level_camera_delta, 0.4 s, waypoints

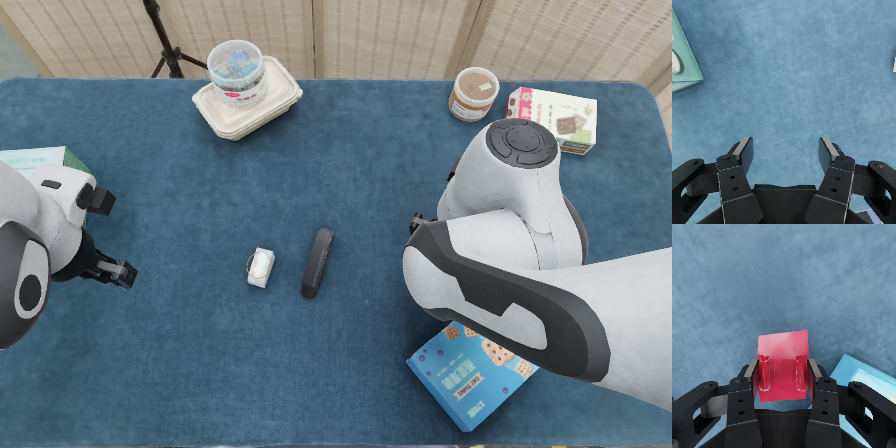R 176 731 225, -2 100 -5, 91 0 -42, 40. L -329 675 178, 0 100 0, 97 0 -24, 58. Camera 827, 1 93 36, 100 -1 0

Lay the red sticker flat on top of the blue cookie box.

R540493391505499498460 L500500500500500500499
